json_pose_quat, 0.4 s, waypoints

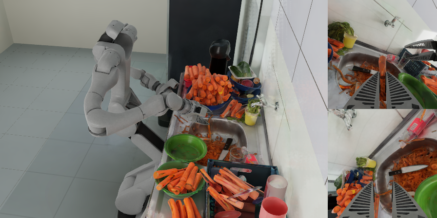R 243 -103 294, 55 55 -63, -16 -67 -73, 50. L 128 54 224, 85 -47 -25, -31 -82 48, 14. Base. Camera 288 -1573 1344, -16 81 -56, 98 19 0
{"right": {"position": [0.243, -0.103, 0.294], "rotation": [0.362, -0.882, 0.188, -0.236], "gripper": 0.050}, "left": {"position": [0.128, 0.054, 0.224], "rotation": [0.302, 0.789, 0.008, 0.535], "gripper": 0.014}, "base": [0.000, 0.000, 0.000]}

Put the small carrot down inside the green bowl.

{"right": {"position": [0.243, -0.103, 0.293]}, "left": {"position": [0.201, -0.019, 0.246], "rotation": [0.306, 0.795, 0.097, 0.514], "gripper": 0.000}}
